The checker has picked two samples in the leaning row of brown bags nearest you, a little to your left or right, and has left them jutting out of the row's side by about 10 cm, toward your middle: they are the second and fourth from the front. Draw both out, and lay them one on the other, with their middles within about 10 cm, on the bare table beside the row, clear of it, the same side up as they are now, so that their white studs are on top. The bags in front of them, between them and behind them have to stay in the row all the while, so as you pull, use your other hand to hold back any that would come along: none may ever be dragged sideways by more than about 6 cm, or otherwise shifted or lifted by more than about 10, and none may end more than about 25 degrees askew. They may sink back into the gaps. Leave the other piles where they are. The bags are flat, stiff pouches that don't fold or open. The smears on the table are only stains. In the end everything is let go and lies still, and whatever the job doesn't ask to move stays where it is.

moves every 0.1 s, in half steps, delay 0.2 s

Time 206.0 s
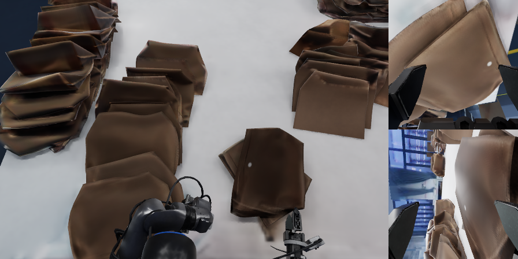C561 R593724286519510598507599488081e548722229 L492722283464593501472490404081e478656272

R501492494500498498500
R501492494
R501490494
R501492494500498500500
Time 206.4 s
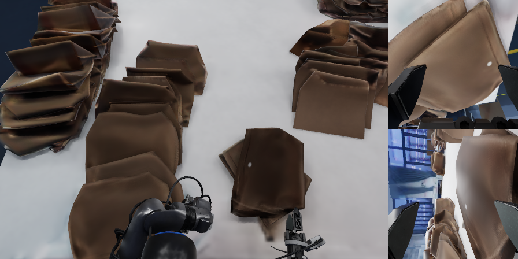C561 R593722286517510598509599488081e549722229 L492722283464593501472490404081e478656272

R501490494
R501490496500498498500
R501494496
R501496496
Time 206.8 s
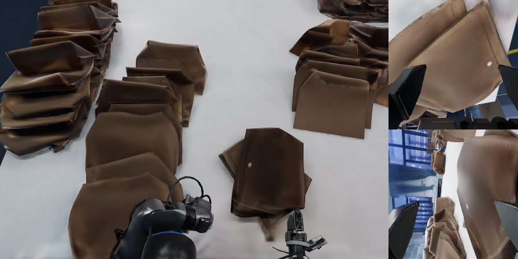C561 R593721286516510598510599488081e549722229 L492722283464593501472490404081e478656272

R501498496
R501500496
R501500496
R501500494
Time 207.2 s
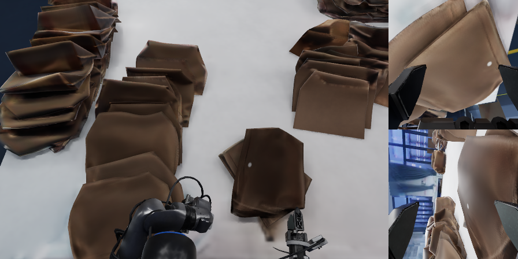C561 R593720286516510598510599488081e550721229 L492722283464593501472490404081e478656272

hold
hold
hold
hold
hold
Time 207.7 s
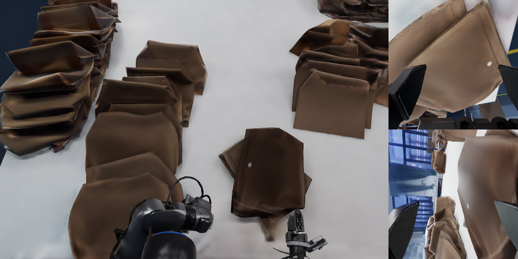C561 R593720285516510598510599488081e550721228 L492722283464593501472490404081e478656272

hold
hold
hold
hold
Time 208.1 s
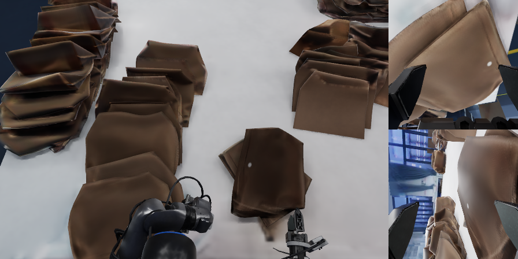C561 R593720285516510598510599488081e550721228 L492722283464593501472490404081e478656272

hold
hold
hold
hold
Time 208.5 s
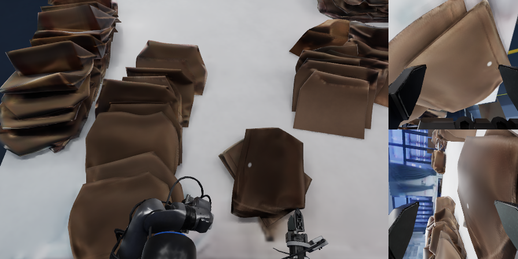C561 R593720285516510598510599488081e550721228 L492722283464593501472490404081e478656272

hold
hold
hold
hold
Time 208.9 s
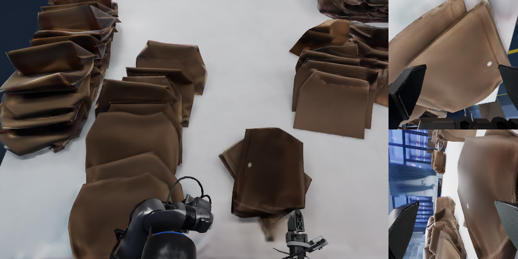C561 R593720285516510598510599488081e550721228 L492722283464593501472490404081e478656272

done
